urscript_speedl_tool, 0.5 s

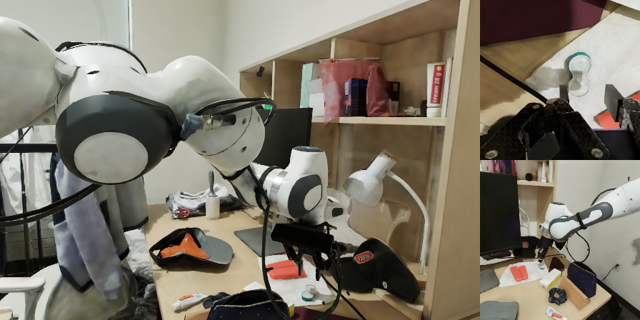R 193 397 713, 11 98 19, -87 0 50, 42. Camera 472, 0 14 99, 100 -2 0

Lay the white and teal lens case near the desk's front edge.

speedl(in_tool([-0.003, 0.000, 0.095, 0.00, 0.00, 0.00]), a=5)
rq_move(131)
